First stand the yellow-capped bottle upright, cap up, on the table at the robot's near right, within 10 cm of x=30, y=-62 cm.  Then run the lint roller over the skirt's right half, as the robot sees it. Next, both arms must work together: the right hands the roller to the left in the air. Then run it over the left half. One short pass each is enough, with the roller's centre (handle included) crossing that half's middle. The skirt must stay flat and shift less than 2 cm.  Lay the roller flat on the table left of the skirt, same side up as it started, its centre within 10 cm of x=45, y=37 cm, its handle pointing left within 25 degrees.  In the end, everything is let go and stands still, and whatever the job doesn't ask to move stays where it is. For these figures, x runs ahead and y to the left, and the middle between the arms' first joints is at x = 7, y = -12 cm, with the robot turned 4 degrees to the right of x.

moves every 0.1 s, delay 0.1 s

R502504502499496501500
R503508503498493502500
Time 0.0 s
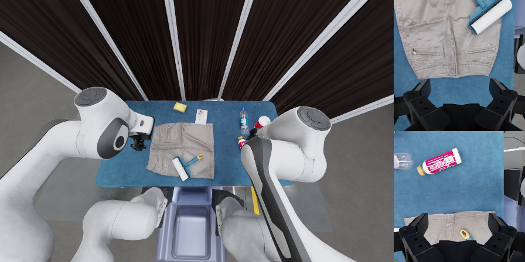C569 R563640283499600500490500401085e552556165 L437641293501600498492498400085e427557176

R506516506496485503500
R509524510495480504500
R511529513494476505500
R511532516493474505500
R512532517492473505500
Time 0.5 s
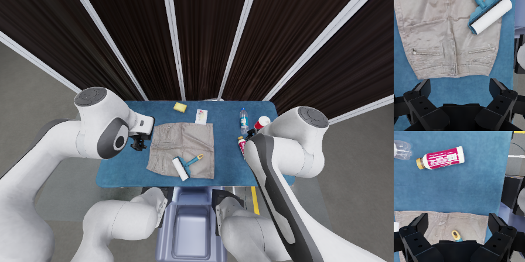C569 R565646283495600496509496400085e554554170 L437641293501600498492498400085e427557176

R513531518492473505500
R514531519492473504500
R515531519493473504500
R515531519493472504500
R515531518493472504500
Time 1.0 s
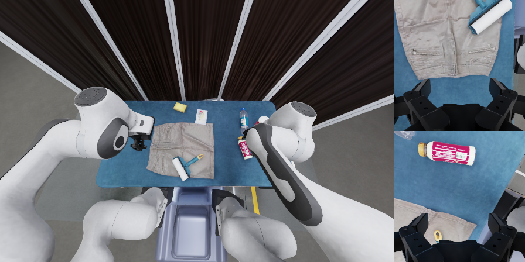C569 R569656287491599486540491409085e558550185 L437641293501600498492498400085e427557176

R515532518493472503500
R515532518493472503500
R515532518492472503500
R516532518492472503500
R517533518492472504500
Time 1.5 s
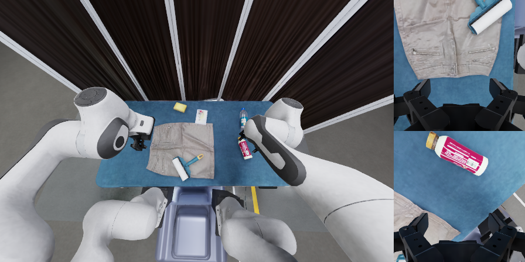C569 R573665291491597476568488427085e560549201 L437641293501600498492498400085e427557176

R517533517492472504500
R517533517492472504500
R517532516492472503500
R517532516492472503500
R517532516492472503500
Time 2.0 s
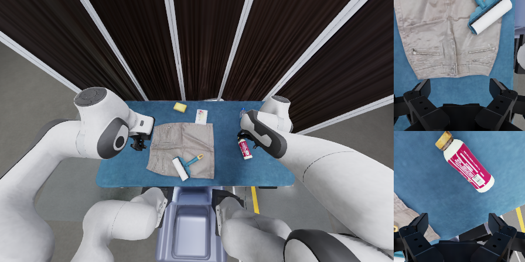C569 R577675296494594466588489454085e559551218 L437641293501600498492498400085e427557176

R517532516492472504500
R517532516492472504500
R517532516492472504500
R516532516492472504500
R512524513494480502500
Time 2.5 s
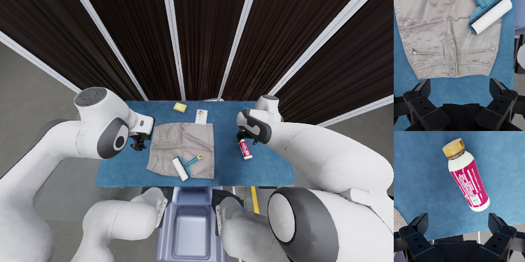C569 R581685300501591458599493485085e559556232 L437641293501600498492498400085e427557176

R511523512495481502500
R511521511495482502500
R512520511495482502500
R510517509496487501500
R509516508497488501500
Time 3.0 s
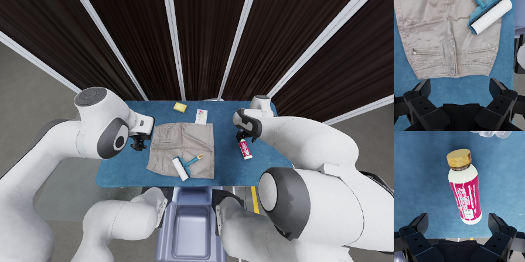C569 R584692303506589454600496507085e558560241 L437641293501600498492498400085e427557176

R509514507497489501500
R509514507497489501500
R509514507497489501500
R509515507497489501500
R510515507497489501500
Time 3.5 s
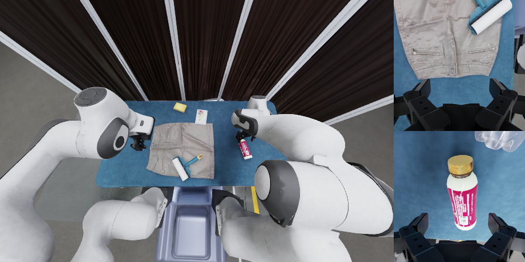C569 R585695305510587452598499518085e558562245 L437641293501600498492498400085e427557176

R509512506498492501500
R507510505499494500500
R506508504499496500500
R506506503500497499500
R505506503
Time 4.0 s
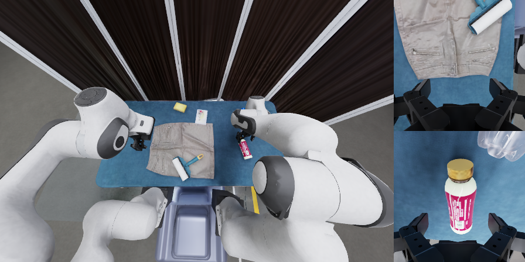C569 R586697306512587452597500523085e558564247 L437641293501600498492498400085e427557176

R505505503
R504505502
R503504501
R502503501
hold
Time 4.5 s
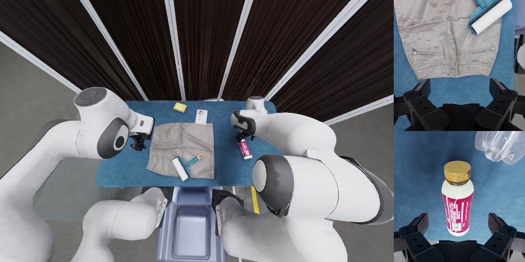C569 R587698306513587452597499526085e558565248 L437641293501600498492498400085e427557176

hold
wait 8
R500505495
R501512491
R502525483
R504536477
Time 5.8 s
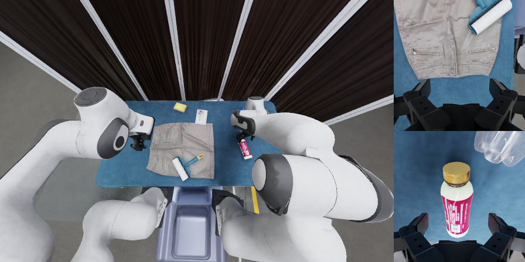C569 R588700306513587452597499526085e559565249 L437641293501600498492498400085e427557176

R504532479
R505535477
R505536478
R504528483
R502519488500500500460
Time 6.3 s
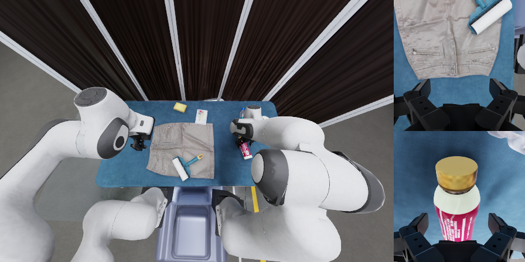C569 R589711299513587452597500526085e560568252 L437641293501600498492498400085e427557176

R501509494500500500460
R500503498500500500460
R500501499501500500460
R500501499501500500460
R500501498501500500460
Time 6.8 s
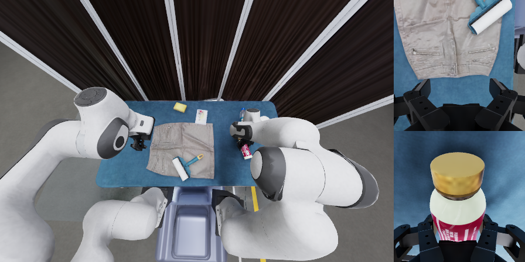C569 R590715297513586451596500526053e560569253 L437641293501600498492498400085e427557176

R500501498500500500460
R500501498500500500460
hold
hold
hold
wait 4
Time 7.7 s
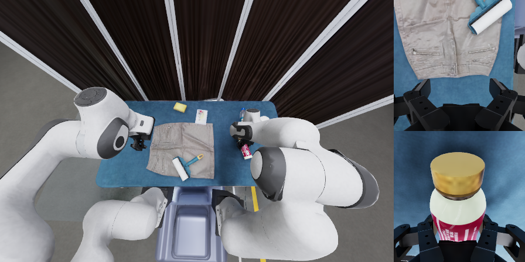C569 R590715297513587452596500526052e560569253 L437641293501600498492498400085e427557176

hold
R500491498
R500482498
R500463499
R499446501
R499449501
R498459501
R498474498
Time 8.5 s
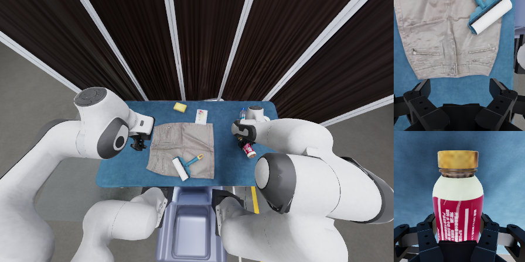C569 R590708297513587452596500526052e560565248 L437641293501600498492498400085e427557176

R498485497499500500460
R498490496498500500461
R499491498498500500461
R499491500498500500462
R499492502499500500463
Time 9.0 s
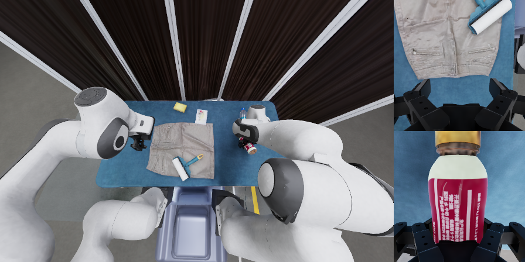C569 R590703296513587452597500526037e560563245 L437641293501600498492498400085e427557176

R499494503500500500464
R499497503500500500464
R499499503
R499501502
R499502502
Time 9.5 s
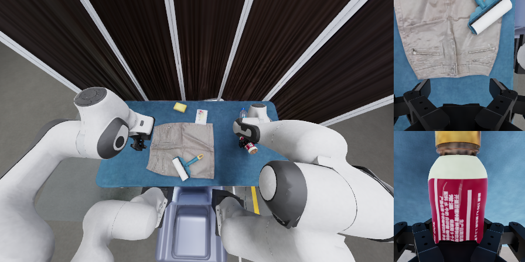C569 R590701296513587452597500526036e560562243 L437641293501600498492498400085e427557176

R499502501
R500502501
R500502501
R501503501
R501503501
R501503500
R501502500
R501502500
hold
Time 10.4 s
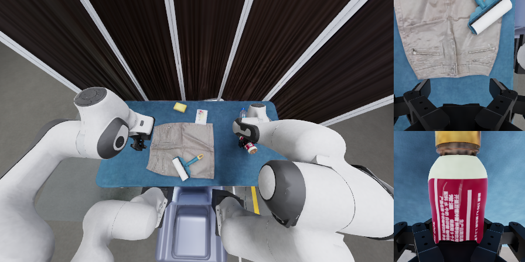C569 R590701296513587452596500526036e560562244 L437641293501600498492498400085e427557176

hold
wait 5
R501493495503502498490
R503486489505504495490
R507478483510507490490
R510471478515510485490
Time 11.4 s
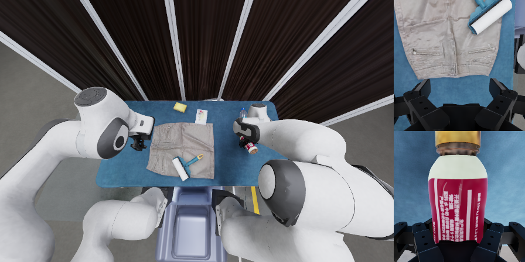C569 R591701296513587452597499525036e560562244 L437641293501600498492498400085e427557176

R511470476518511482490
R509471476520512481490
R508474477521512481490
R507477479522512481490
R507479481522512482490
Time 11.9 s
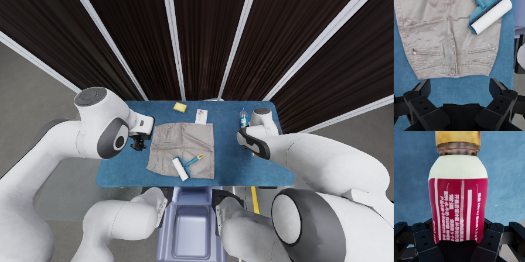C569 R598692291528590465596473508036e560554228 L437641293501600498492498400085e427557176

R506481482522512482490
R506483483522512482490
R506485484522512482490
R507488483522512483490
R508489483522513483490
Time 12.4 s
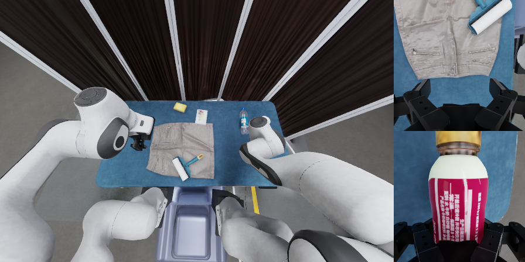C569 R603686287546587480586451486036e561550215 L437641293501600498492498400085e427557176

R509491482522513483490
R509491482522512483490
R509493482522511483490
R510494481522511483490
R511495479521512483490
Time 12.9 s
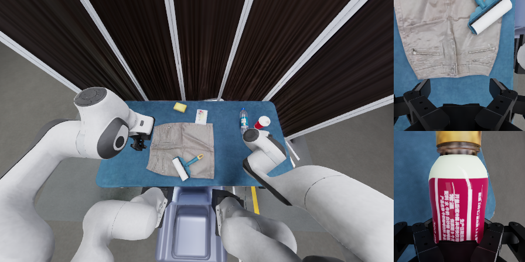C569 R609683283562578490569440461036e561549208 L437641293501600498492498400085e427557176

R513495478521512483490
R514495477521512482490
R515496476521512481490
R515497476520512481490
R515499476520512481490
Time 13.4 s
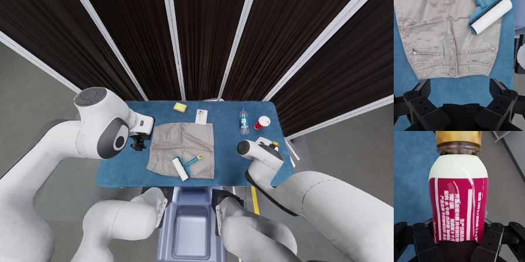C569 R616682276577564496548438437036e560549207 L437641293501600498492498400085e427557176

R516502477520511481490
R517505478520511481490
R517508478519511481490
R517510479519511481490
R515512482519511481490
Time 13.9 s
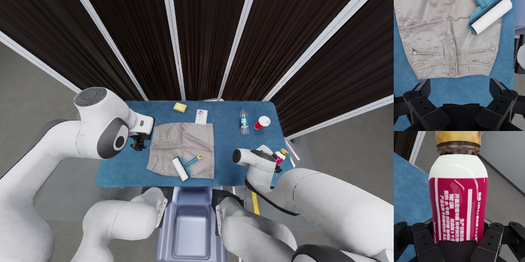C569 R624682268589546494522447418036e560550213 L437641293501600498492498400085e427557176

R513514484519510481490
R511515489519510481490
R510517493519509481490
R508518497519509480490
R505520498519510480490
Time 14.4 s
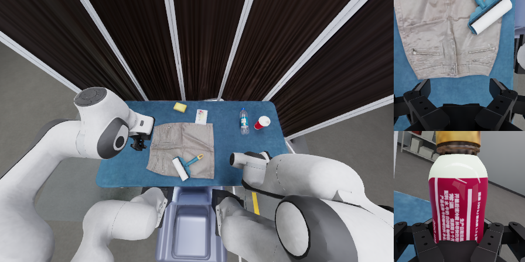C569 R629684261596526487498464407036e561555230 L437641293501600498492498400085e427557176

R502524498519511480490
R499527498518512481490
R499529498518512481490
R499529498517511482490
R499525499513508485490
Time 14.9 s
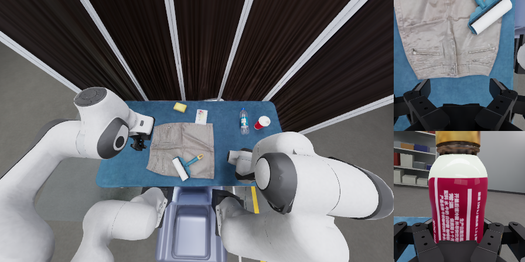C569 R632690260597509476478488403036e560567250 L437641293501600498492498400085e427557176

R497523500508504490490
R496519500505502494490
R495516500504500496490
R494513499503500498490
R494512499503500498490
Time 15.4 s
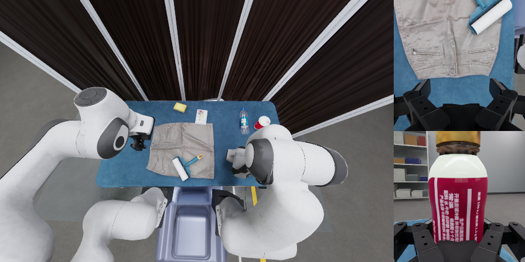C569 R633697260596502472472497404036e560578262 L437641293501600498492498400085e427557176

R493512499
R493511499
R493509498
R493506498
R493504498
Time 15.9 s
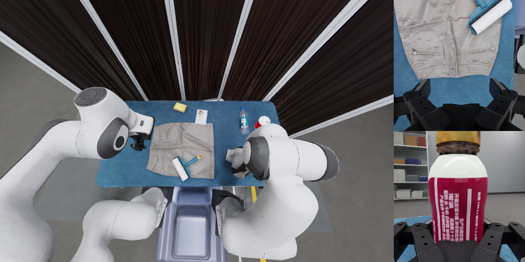C569 R633700260596501472472498404036e560581264 L437641293501600498492498400085e427557176

R493503498
R493503498
R494502498
R496501498
R498500499
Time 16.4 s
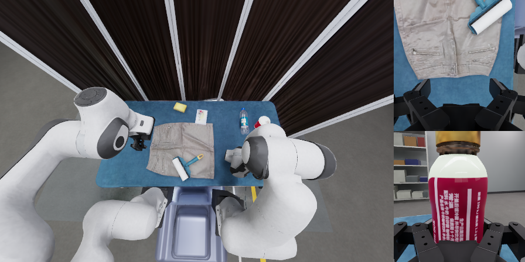C569 R631701260596501472472500404036e560581265 L437641293501600498492498400085e427557176

hold
hold
hold
R501499499500500500540
R501499499500500500540
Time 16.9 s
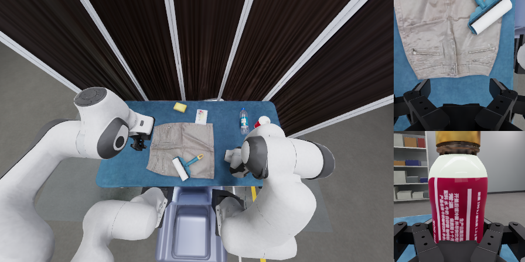C569 R631701260596501472472500404036e560582265 L437641293501600498492498400085e427557176

R501499499500500500540
R500500499500500501540
R500500499500500501531
R500500499500500501522
R500500499500500501513
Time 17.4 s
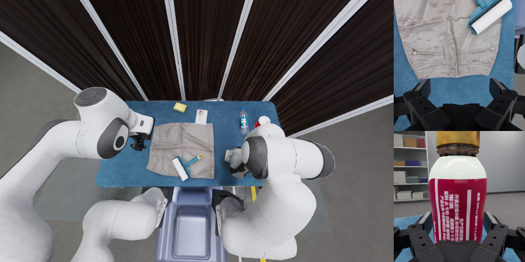C569 R631701260596501472472500404076e560582265 L437641293501600498492498400085e427557176

R500500499500500501505
hold
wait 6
R489498504500499503500
R478496508499499506500
R465492512498498509500
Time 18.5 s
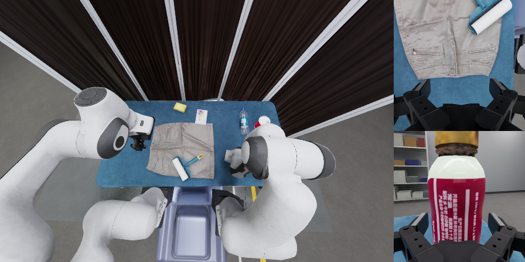C569 R630701260596502472472500404085e559581264 L437641293501600498492498400085e427557176

R455489515498497511500
R451486516497497512500
R461487511497497510500
R461488509497497511500
R461489508497497513500
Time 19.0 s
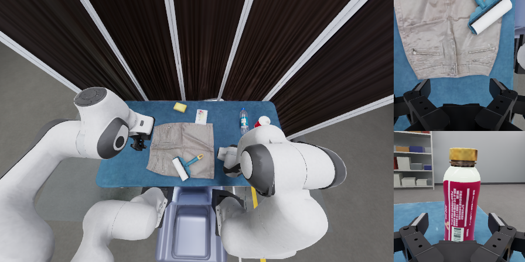C569 R616699265596513476476496403085e555573257 L437641293501600498492498400085e427557176

R459491507496497514500
R455490507496496518500
R452491507496495521500
R464491504496495517500
R463490503496495518500
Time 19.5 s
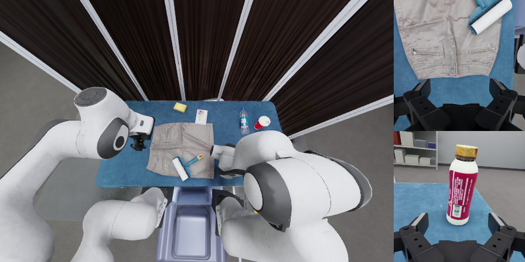C569 R600698268593531479482489402085e552564246 L437641293501600498492498400085e427557176

R461492501496494520500
R468494500496495517500
R464492501496495518500
R461492502496494520500
R467494502496495517500
